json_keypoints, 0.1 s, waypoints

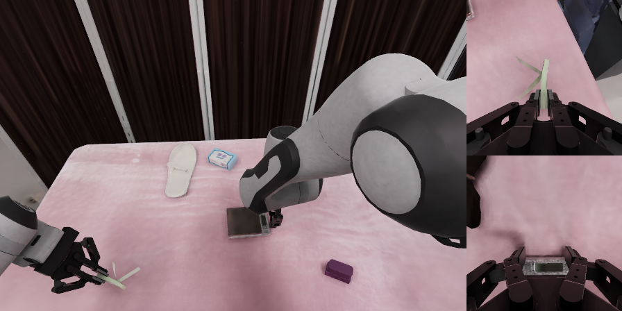R 506 -49 22, 1 3 -100, -100 -10 -1, 55. L 282 384 88, 0 -50 -87, -96 24 -14, 10. Camera 6 30 744, 73 5 -68, 3 -100 -3
{"right": {"points": [505.0, -52.6, 141.8, 543.1, -45.2, 22.2, 468.4, -52.4, 21.5]}, "left": {"points": [282.3, 443.8, 192.4, 267.6, 387.5, 86.4, 296.1, 380.3, 90.4]}}

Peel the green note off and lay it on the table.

{"right": {"points": [508.4, -49.2, 173.9, 545.8, -46.3, 53.9, 471.1, -52.0, 53.8]}, "left": {"points": [282.3, 446.1, 193.6, 271.4, 388.6, 88.3, 290.6, 383.6, 91.0]}}
